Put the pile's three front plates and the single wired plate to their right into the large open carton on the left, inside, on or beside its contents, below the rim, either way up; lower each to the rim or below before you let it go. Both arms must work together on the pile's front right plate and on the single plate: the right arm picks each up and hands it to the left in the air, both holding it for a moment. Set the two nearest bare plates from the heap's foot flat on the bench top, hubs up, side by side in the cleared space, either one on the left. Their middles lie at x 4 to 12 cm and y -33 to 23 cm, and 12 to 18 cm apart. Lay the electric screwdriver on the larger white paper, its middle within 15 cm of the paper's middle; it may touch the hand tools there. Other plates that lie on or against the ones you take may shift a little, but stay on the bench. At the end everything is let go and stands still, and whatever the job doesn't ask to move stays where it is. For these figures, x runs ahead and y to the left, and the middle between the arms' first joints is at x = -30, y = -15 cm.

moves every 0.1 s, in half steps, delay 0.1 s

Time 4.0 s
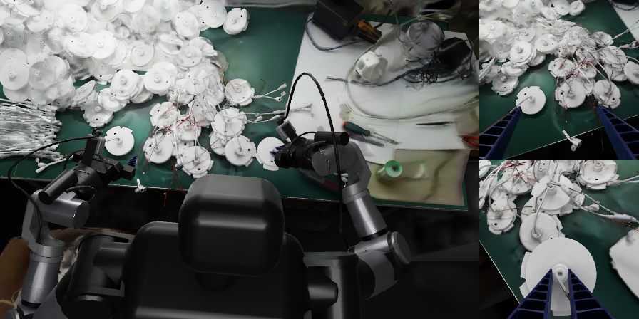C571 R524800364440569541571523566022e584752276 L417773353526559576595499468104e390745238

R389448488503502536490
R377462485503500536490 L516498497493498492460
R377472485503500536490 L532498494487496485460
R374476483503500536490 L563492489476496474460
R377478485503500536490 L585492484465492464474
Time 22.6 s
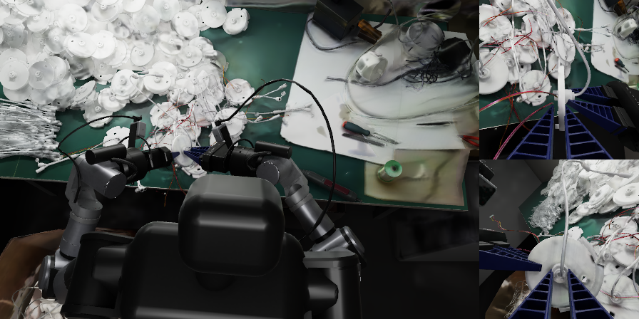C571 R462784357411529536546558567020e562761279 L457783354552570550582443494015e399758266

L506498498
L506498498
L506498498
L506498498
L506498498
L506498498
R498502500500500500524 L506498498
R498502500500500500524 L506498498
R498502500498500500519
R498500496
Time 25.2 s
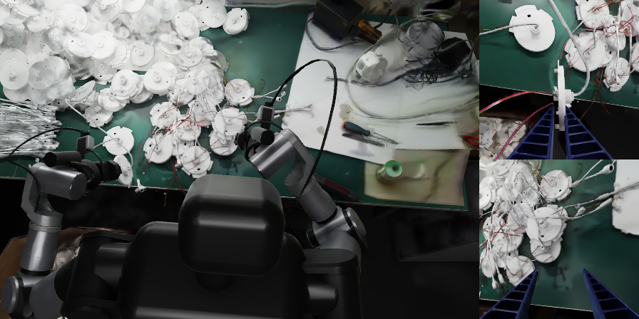C571 R516790369492586550596520481062e562754293 L404798340515591539595476519015e386745251

R589528508477542466500e496454560 L399534411484488525490
R580526500486546473500 L409532398486488523490
R566522493497552482500 L416530394488490523490
R553522484505552486500 L424528387487490521490
R551518484509554485500 L429526383487490519490
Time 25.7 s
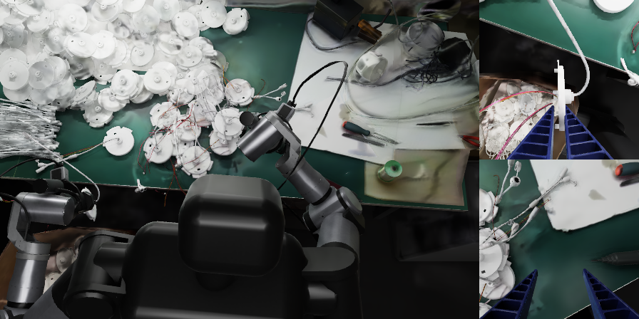C571 R533796368526589537582500442062e560747303 L383806317495596529596497529015e387739235

R555516484511554485500 L433530380487488521490
R553516480511554485500 L437532380485488521490
R554518474511552485500 L443542382485488521490
R554516474511552485500 L444552384486488523490
R554518468509554487500 L450570389482488523490
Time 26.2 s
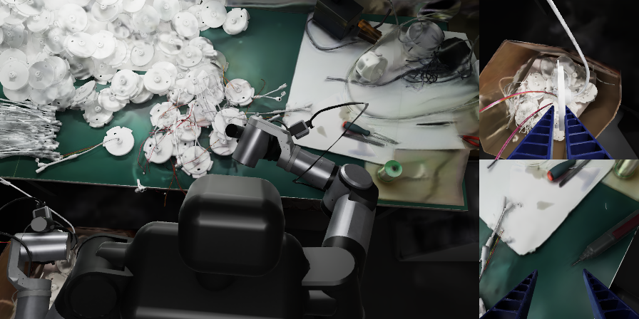C571 R547802360555581523537501407062e564734312 L365816284471594516590522538015e399734217

R554516466511556485500 L453582397482486525490
R553518462511556485500e487476519 L462598415484486525490
R549518460511554487500 L467608424484486523490
R545518461511554487500 L476620442483486521490
R543518455509556487500 L478626451484486523490
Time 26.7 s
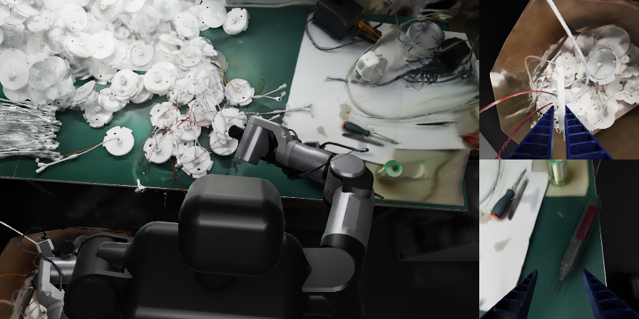C571 R559807350569573497486510402062e562729316 L354841263448585497576548544015e411745220

R538514465509546489500 L488628467483488521490
R532512474507538491500 L492628474483490519490e508572606
R521508478504526496500 L495608482487492515490e496556609
R513504487502516496500e499484508 L493586482489494513490
R506502494502508498500e497478512 L491554487491496511490
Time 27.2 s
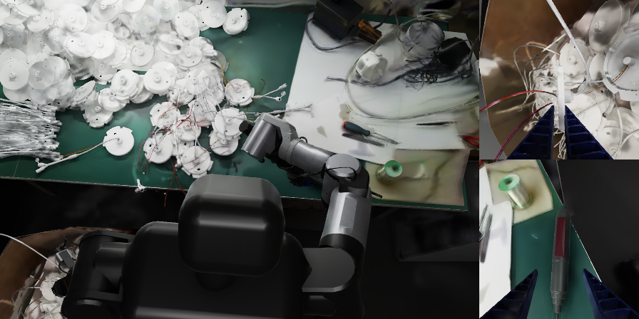C571 R565810343570569480459516410062e561730316 L351869259436575485563563545015e415760240

R506498506 L499536490492498505490
R502498504 L497514490496498502530
L495500492498500500530
L494496496498500500522
L494496496
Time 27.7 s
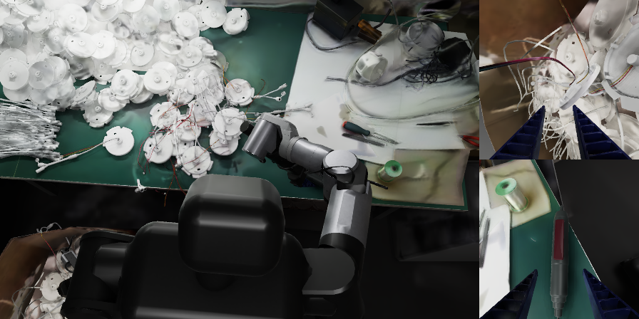C571 R566810343570569480457518411062e560727317 L352876258434573481561566544043e416764252

L492496497
L492496495
L496498496
hold
hold
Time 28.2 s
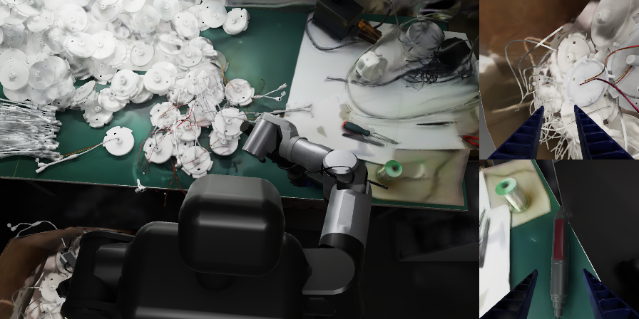C571 R566810343570569480457518411062e560728317 L351875257434572481560567544043e416763248

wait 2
R514516497500502500500 L500480504502504500500
R526532494500506500500 L502460506502506498500
R537546489498508498500 L511426507503512492500
R537552491498508498500e490512497 L513396517507518489500
R527548492e486510497 L516374525509522489500e463416378
R520536499 L518370533509524489500e453408401
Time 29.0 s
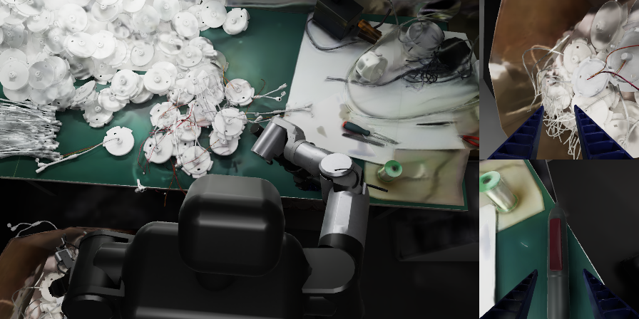C571 R572820342568569475452517414062e559731316 L352857259436576489568562538043e414755231

R510532497 L530380548507528487500
R508528495 L536386558509526485500
R504514498500500500460 L541394575509526485500
R502504498500500500460 L544402581509526487500
R502500500500500500460 L553416594509526487500
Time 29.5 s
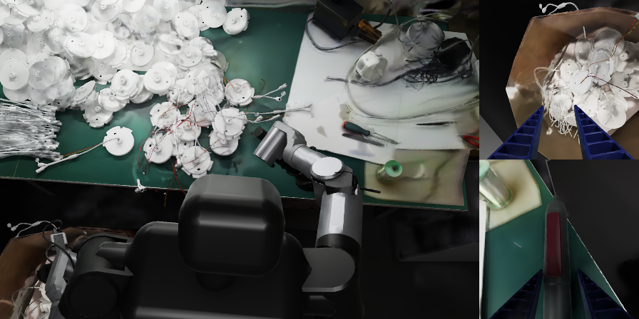C571 R575826342568569475452517414033e556734315 L362826276447584510584549523043e402736216

R500502498500500500468 L555428598507524487500
R500502498500500500467 L560442610509524487500
R500502498500500500467 L560450614509526487500
R498482504e505478512 L570460613509526485500
R497462512e511466517 L576466611509526485500
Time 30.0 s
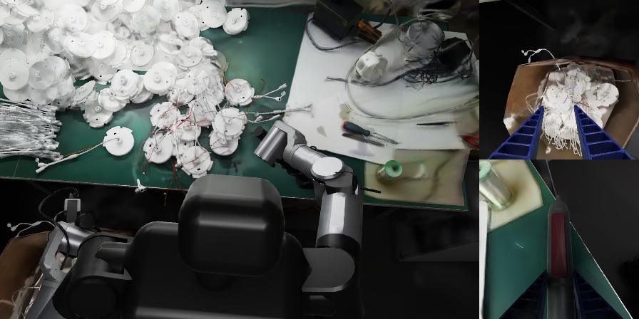C571 R574825341567569474451516415033e556732316 L377811303462589525592538506043e393736226

R505426544 L588474602509526487500
R506404562 L595478597509526487500e495548573
R507426572502474498490 L607486589507526485500
R511458565502450500490 L610488584507524485500
R514482561500442500490 L616496576507524485500
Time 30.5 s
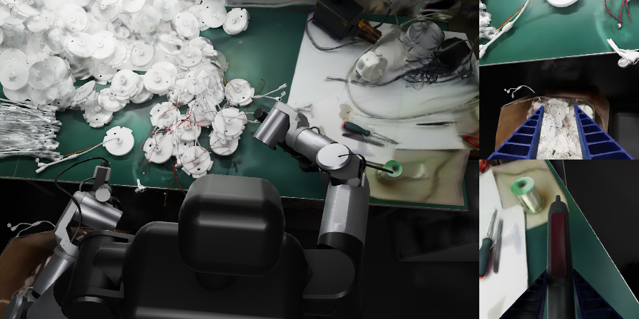C571 R575810353571569484463517409033e559722320 L399806325478590537595528488043e390746243

R515488571500442498490 L617500572507522487500
R515494575500442498490 L621504564505522488500
R517496575502444498490 L623506561505522488500
R519498575502444498490 L624510555505522488500
R517498575502444498490 L626512551505522488500e541526565
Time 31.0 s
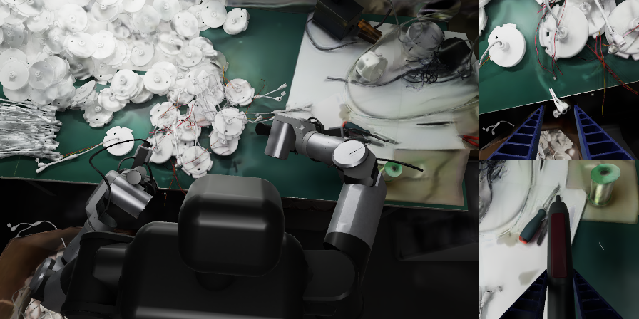C571 R579809372568569523515517403033e568717319 L429807342496589544594519471043e397756262

R519496575502444498490 L626514547505522488500e542520559
R517496575500444498490e550498476 L622514545507522489500
R520496577500444498490e550504472 L601512539505518490500
R517500575502446502490 L582510530503514492500
R522502581504448500490 L556506520502510496500
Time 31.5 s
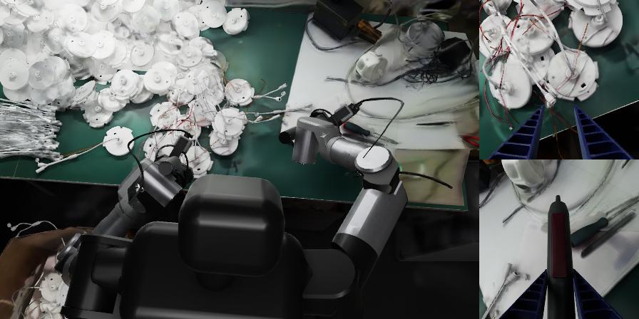C571 R582810391547570555563517424033e579715314 L458810354513587548589512455043e408762275

R526504584502446498490 L537504511502508496500
R525512570502450498490 L518502505
R526516560504458498490e491534493 L508500499
R519538541502478498490e464556501 L506500500
R514548533 L506500500
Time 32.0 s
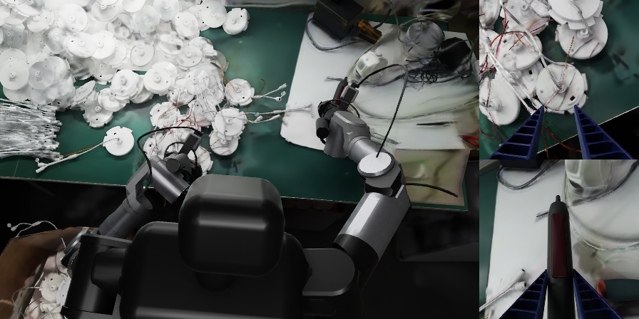C571 R585817409517569570590518461033e578721312 L464811356516586549587511452043e411762278

R510536521 L504500498
R513516515 L504500498
R517506511 L504500500
R506506506
R506500506
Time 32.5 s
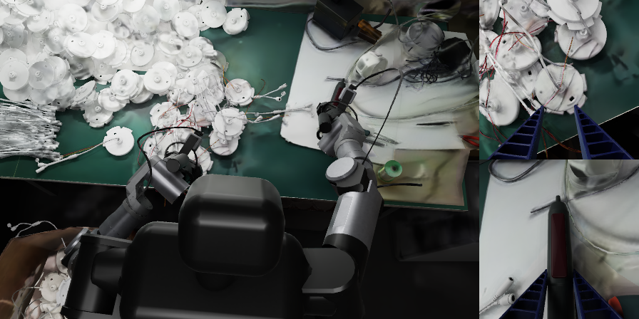C571 R586824412517569570590518460033e567730313 L464811356517586549587510452043e411762278

R506496504e498510494
R506496502
R504498502
R504498502
R504496502
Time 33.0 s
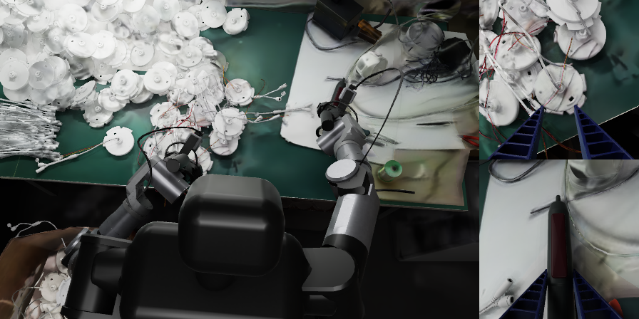C571 R586824412517569571590518461033e567732313 L464811356517586549587510452043e411762278

R504496502
R504498502
R502498502
hold
R498498502
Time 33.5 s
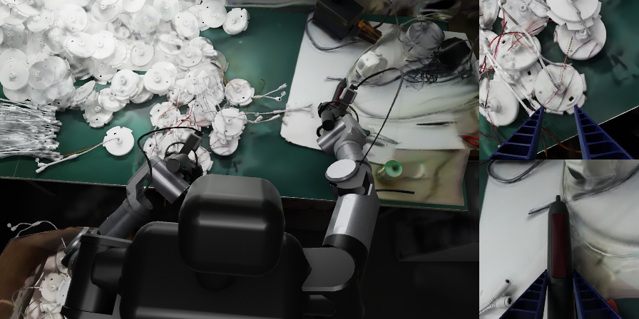C571 R587824412518569570590517460033e567732313 L464811356517586549587510452043e412762278

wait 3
R498498502500500500527 L505514508500498502500
R498500502500500500527 L507528516502498504500
R500500500500500500522 L510542523502498506500
R500504496498500500505 L510552529502498506500
R501486486 L510544523
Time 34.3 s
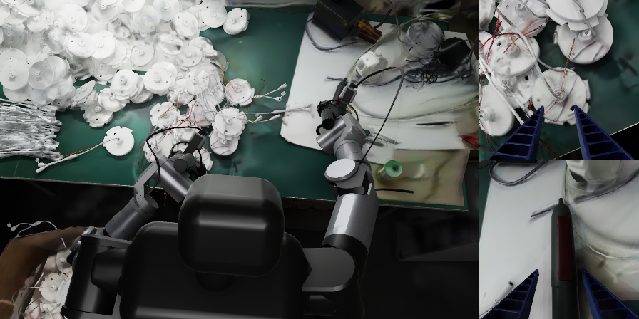C571 R586824413518568571590518460059e568731312 L466817360514585550587514453043e414763279

R501468480 L503534514500498504500
R493432462e620430467 L499524512
R482442469e588450470 L500512504
R477430460e580446462 L498510504
R485422427 L500508504500500500460
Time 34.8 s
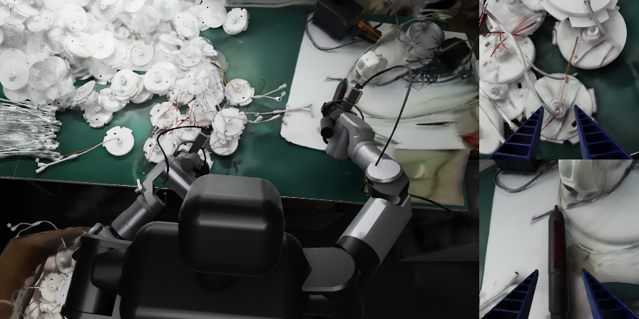C571 R587811405519569570590517460059e588718305 L467824364512585551587515453043e417764281

R493416404 L498504502500500500460e491494509
R486432393 L498500500500500500472e489494509
R488438391 L498500500500500500479
R491452404 L498500500500500500479
R492462422e532470442 L498500500500500500479
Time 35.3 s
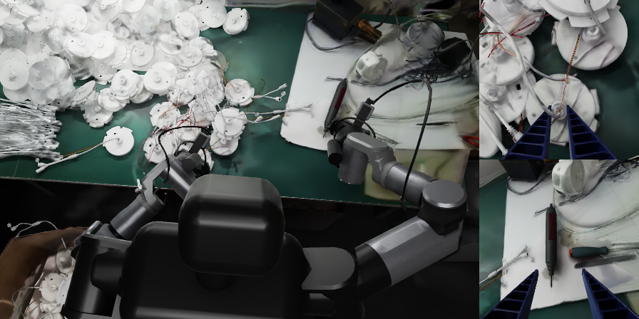C571 R587792380518568571590518460059e605703290 L467825364512585551587515453022e416763282

R494474448e519484461
R496486468
R497494486
R500500494
hold
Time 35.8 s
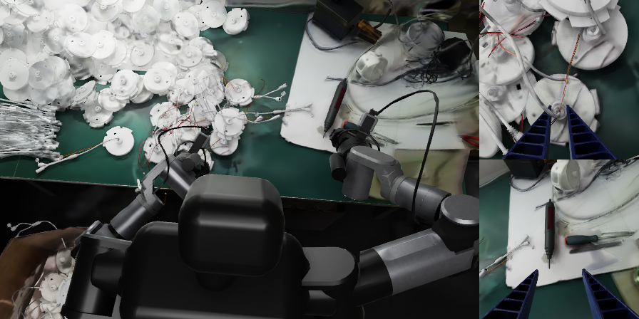C571 R586788372517569571590518460059e609699283 L467825364512585551587515453022e416763282

hold
hold
L498480494500496500490
L493462488500492500490
L478428477500484496490
L464406467498476496490
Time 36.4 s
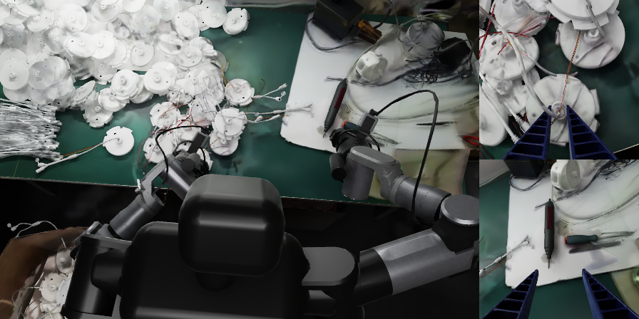C571 R586788372518569570590517460059e609699283 L465817361509586550590514459022e414763280

L429418467498474496490
L399442467500474494490
L373470469498472496490
L374482471498474496490
L370488471498474496490
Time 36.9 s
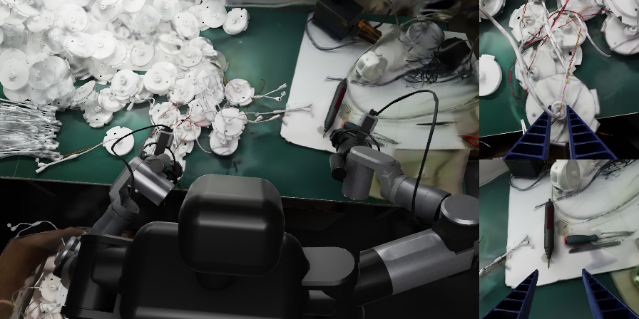C571 R586788372518569570590517460059e609699283 L439804352501587549598510482022e404760269

L369488469498474496490
L371492461498474498490
L374494453498474498490e455458425
L381502436496472496490e468458414
L386506426496470498490
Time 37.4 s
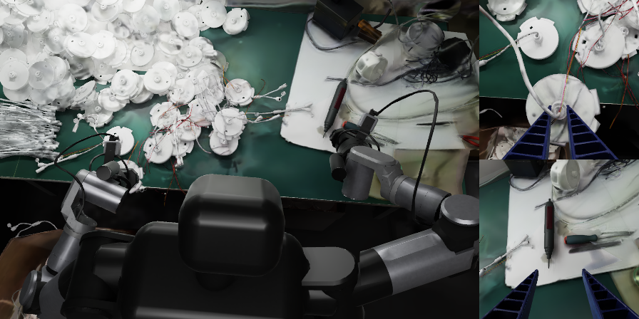C571 R586788372518569570590517460059e609699283 L407803340493588546600505505022e393751250

L399512409496470498490
L411516400496472496490
L424524389496472496490
L432526385496472496490
L447534379496472496490
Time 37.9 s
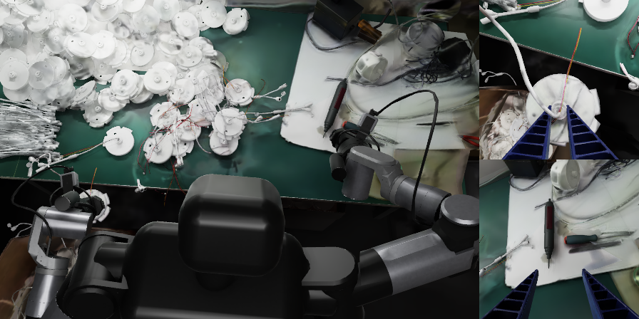C571 R586788372518569570590517460059e609699283 L386807315485590541595502530022e398741225

L451540377496470498490
L463558380496470496490
L466570386494468494490
L477590397494468494490
L486602411496468494490
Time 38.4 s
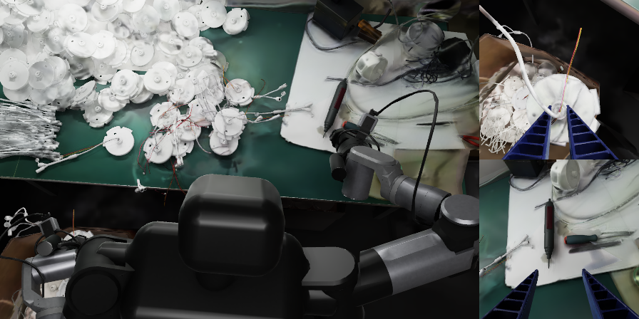C571 R586788372518569570590517460059e609699283 L375823286478592533584501555022e412735210

L499616426496470494490e528524506
L502620442496472494490e513532519
L513626455496474494490
L515630463496474496490
L524630476496476494490e504558554
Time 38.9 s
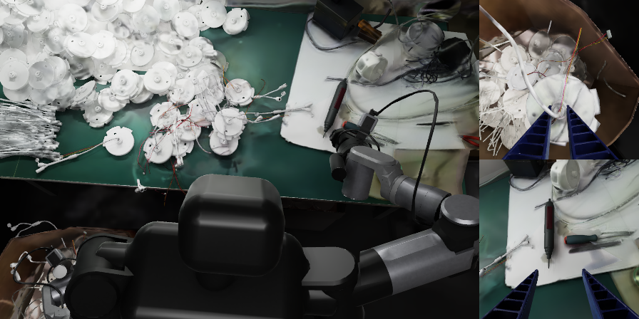C571 R586788372518569570590517460059e609699283 L376854272474594524567500574022e420745215

L523626480496476494490e492554563
L519606485496484496490
L519588487496486496490
L511556491498488496490
L508534493500492498490e486510525
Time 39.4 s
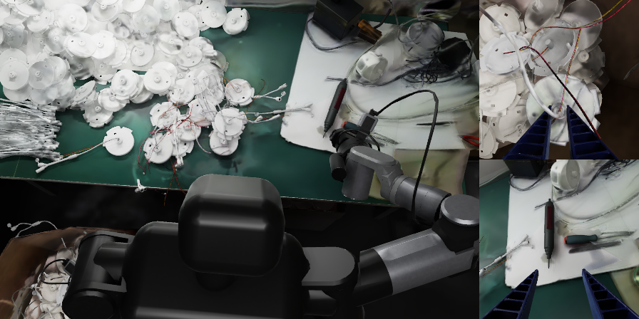C571 R586788372518569570590517460059e609699283 L380879269474595517555500584022e421756228

L504516496500496500523e487502509
L504506498498502500523
L502502500500502500518
hold
hold
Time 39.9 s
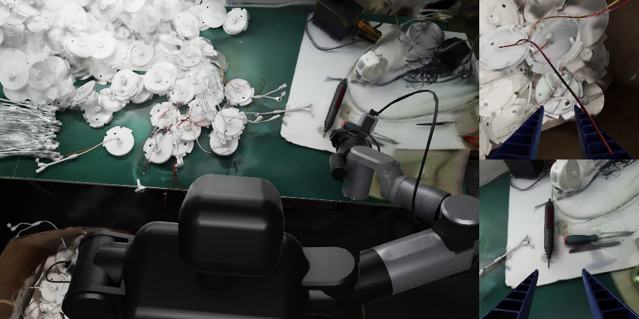C571 R586788372518569570590517460059e609699283 L380881269474595517553500585043e419757230

hold
hold
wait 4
L496478504500504498500
L492458507502508498500
L483416513506514500500
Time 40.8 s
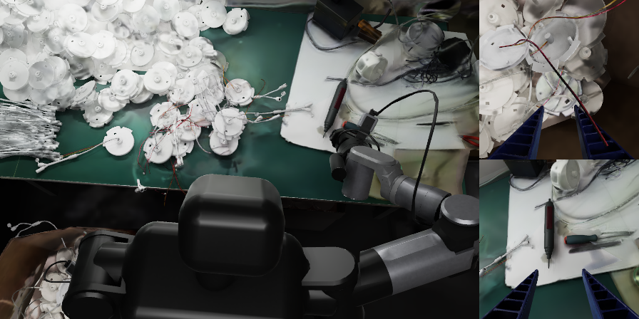C571 R586788372518569570590517460059e609699283 L379877269475595518556499583043e416752226

L483386515506520498500
L480368524508524497500e433404437
L484366529508526495500e428396449
L493368537508528495500
L493370549510526497500
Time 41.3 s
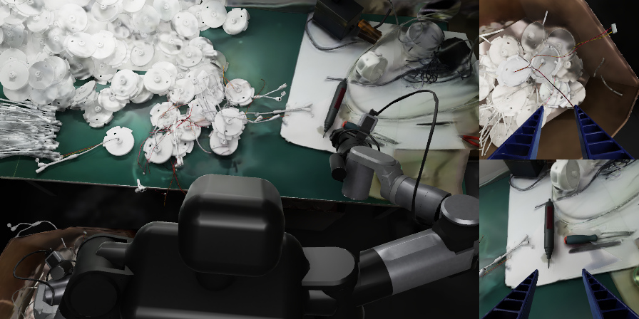C571 R586788372518569570590517460059e609699283 L375848274483595528570492571043e404734214

L503378566510528497500
L509384576510532497500
L523400593510532495500
L530414604510532495500
L542432615512532495500
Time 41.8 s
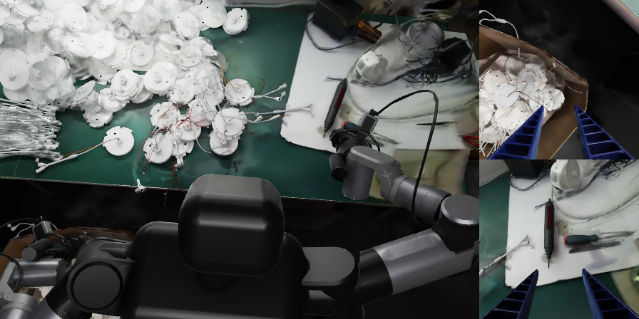C571 R586788372518569570590517460059e609699283 L379817296497592539587483547043e386714219

L549444621512530497500
L561458622510528497500
L569466621510528495500
L581476617510528495500
L582484612510528495500e480556590
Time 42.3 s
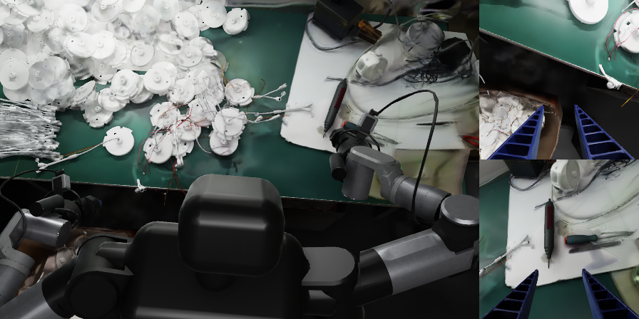C571 R586788372518569570590517460059e609699283 L395807327512588546595476521043e375718238

L590494608510526495500e493564595
L592500608510524495500
L595506601508524495500
L595510597508524497500
L584510580506520498500
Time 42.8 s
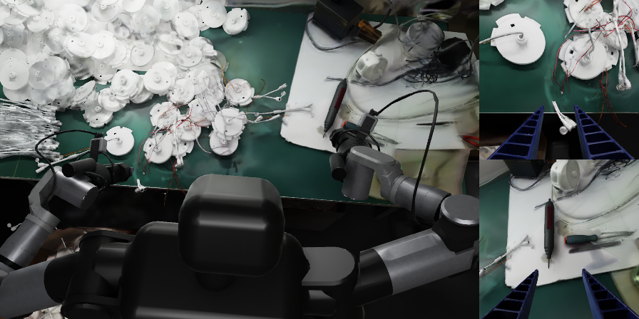C571 R586788372518569570590517460059e609699283 L417807351525584549596472499043e374731260

L569508565506516498500
L543506543504510498500
L528504526502506498500
L513502511
L506500504
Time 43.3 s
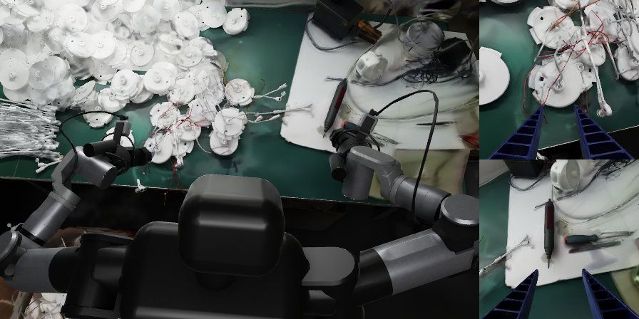C571 R586788372518569570590517460059e609699283 L430809364531582549595471488043e380739274

hold
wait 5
L503514510500500498500
L507528520500502496500
L512542529499502492500
L513548537501500490500
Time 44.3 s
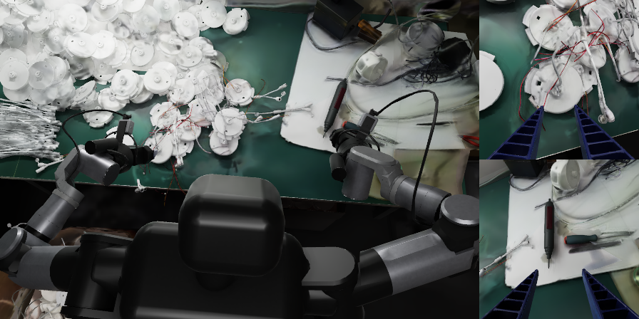C571 R586788372518569570590517460059e609699283 L432814368535581548594467486043e382742277

L510542527502500494500
L507532518500500496500
L509522513
L507518510
L504508506500500500460
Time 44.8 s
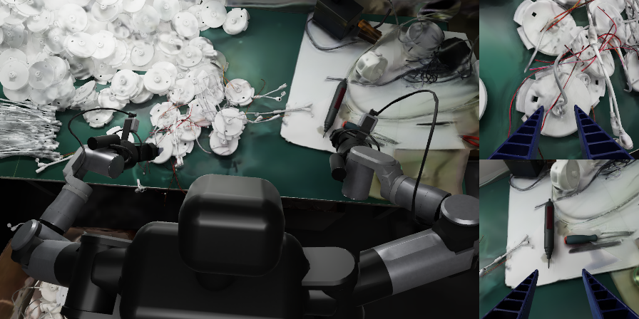C571 R586788372518569570590517460059e609699283 L435822372538579548592464486043e387746281

L500502502500500500460
L500500500500500500472
L498502500500500502480
L498500500500500500480
L500500498500500500480
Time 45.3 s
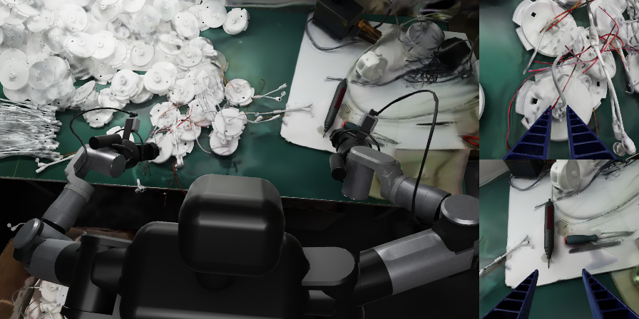C571 R586788372518569570590517460059e609699283 L435822373538579548592464486021e388746281

hold
hold
hold
hold
L498480494500496500490
L495458486498494502490
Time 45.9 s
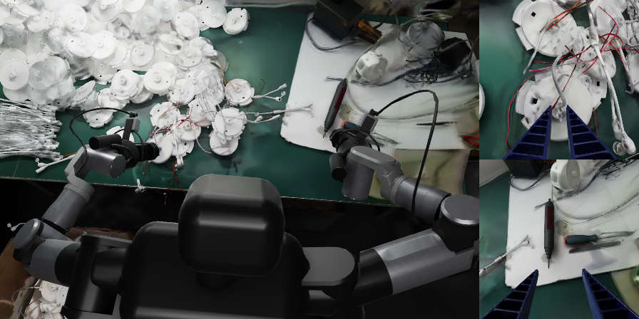C571 R586788372518569570590517460059e609699283 L434821372537580548593464488021e386744279

L476424472496488504490
L461400457496482504490
L432418441496482504490
L407446430494484504490
L390476418490478507490
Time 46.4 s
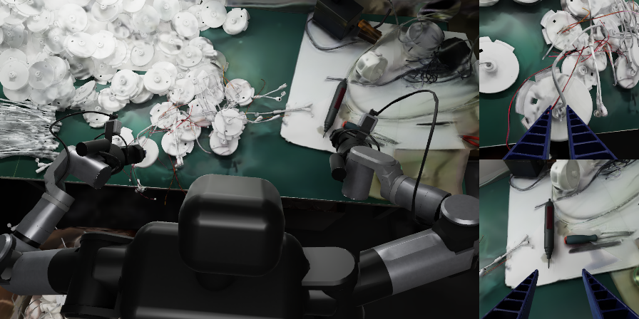C571 R586788372518569570590517460059e609699283 L420803358527583548594467504021e377734267

L392486418492476507490e479448405
L405498403492476507490e495458396
L412504394492476507490
L427510381492478505490
L435512378494480504490
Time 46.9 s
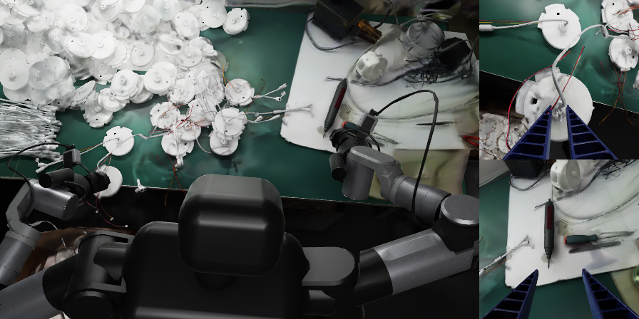C571 R586788372518569570590517460059e609699283 L396803332512588546593473527021e375721241

L443516374494482504490
L447520371492482505490
L453522371492482505490
L457522371494484502490e566460415
L461528368494482502490e569466427
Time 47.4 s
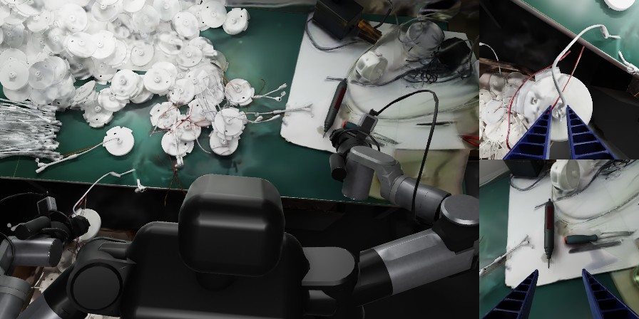C571 R586788372518569570590517460059e609699283 L384809299503591542588478541021e387710217

L459534369492478505490
L467548372492478505490
L469558376492476505490
L475576381490476505490
L480588391490476507490
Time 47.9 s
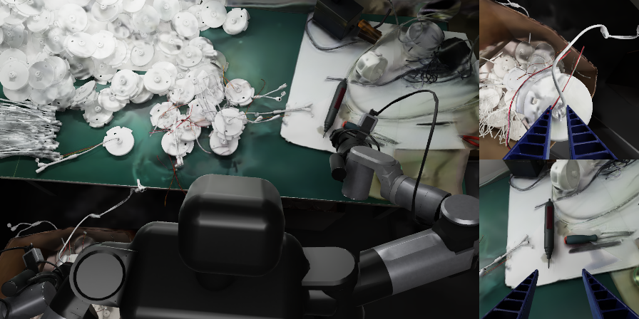C571 R586788372518569570590517460059e609699283 L374822266491593535579485559021e402709205

L490604413490474505490
L495614424492474505490
L502624446494476504490
L509632453492478505490
L514632475492478503490
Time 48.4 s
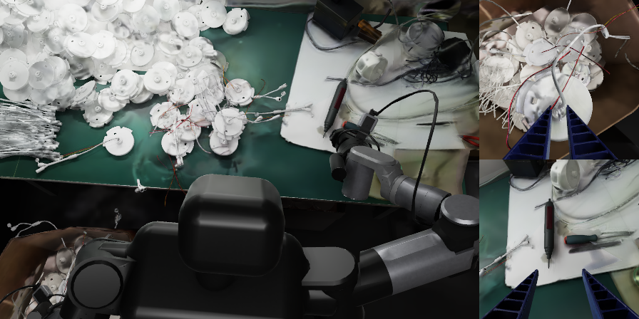C571 R586788372518569570590517460059e609699283 L373852247479595525565494576021e413729207

L517632481492480503490
L511612491496484504490
L511594489496486502490
L507562491496490502490
L508540495496494500490
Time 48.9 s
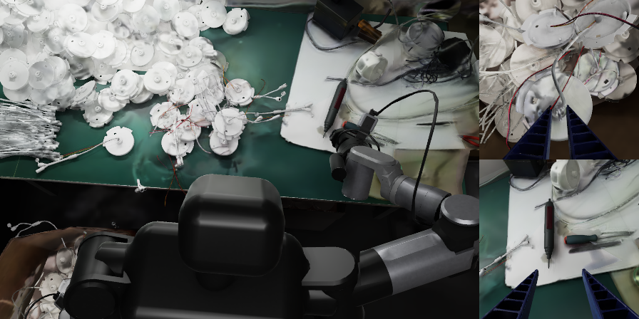C571 R586788372518569570590517460059e609699283 L377879244474595517554499584021e418749220

L502518498498498500524e489510517
L498504502500500500524e488500505
L496500500500502500518
L498500500
hold
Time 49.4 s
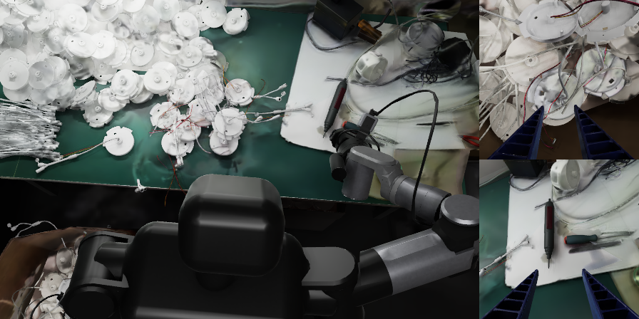C571 R586788372518569570590517460059e609699283 L377881243474595516554500584043e417751223

hold
hold
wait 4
L498480504502502502500
L494460506504504502500
L484420507506508506500
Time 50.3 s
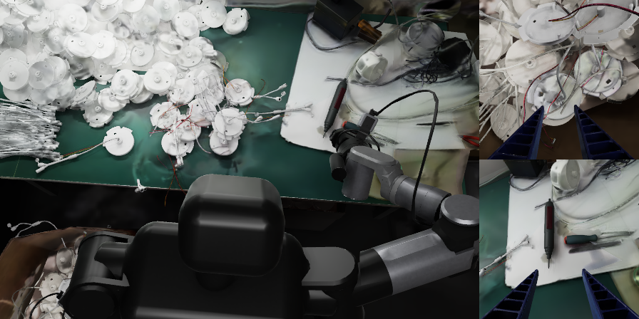C571 R586788372518569570590517460059e609699283 L377877245474595518555499584043e418747219

L479390512509512507500
L477374520511514507500
L480372528511516507500e488404441
L483374543513518509500
L492378553513520507500
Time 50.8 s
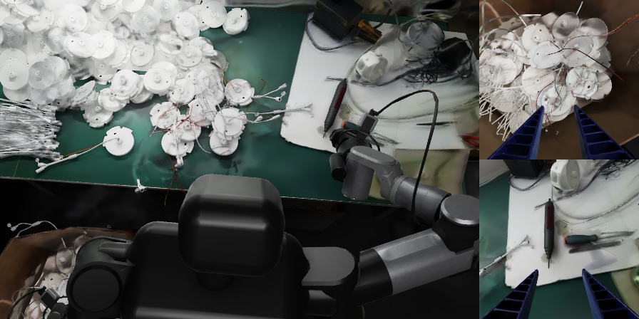C571 R586788372518569570590517460059e609699283 L372846251471591530565496575043e419729204

L491386571513520507488
L492394581513520509488
L499408598513518509493
L502420606513518509500
L505432620515518507500
